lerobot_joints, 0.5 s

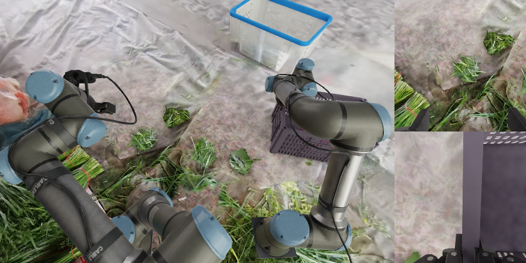R joints -96 -126 -83 -63 93 8, 667 -498 245, -1 3 -100, -26 -97 -2, 14. L joints -46 -54 -109 -85 72 42, 376 365 616, 49 2 -87, -1 -100 -2, 88. Camera -144 24 1237, 56 -1 -83, -4 -100 -1
{"right_j1.pos": -96.3, "right_j2.pos": -125.9, "right_j3.pos": -83.1, "right_j4.pos": -63.0, "right_j5.pos": 92.6, "right_j6.pos": 8.4, "right_grip.pos": 16, "left_j1.pos": -45.6, "left_j2.pos": -54.1, "left_j3.pos": -109.4, "left_j4.pos": -84.8, "left_j5.pos": 72.3, "left_j6.pos": 41.5, "left_grip.pos": 100}

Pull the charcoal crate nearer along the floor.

{"right_j1.pos": -95.5, "right_j2.pos": -125.2, "right_j3.pos": -83.0, "right_j4.pos": -62.7, "right_j5.pos": 92.3, "right_j6.pos": 9.6, "right_grip.pos": 0, "left_j1.pos": -45.6, "left_j2.pos": -54.1, "left_j3.pos": -109.4, "left_j4.pos": -84.8, "left_j5.pos": 72.3, "left_j6.pos": 41.5, "left_grip.pos": 100}
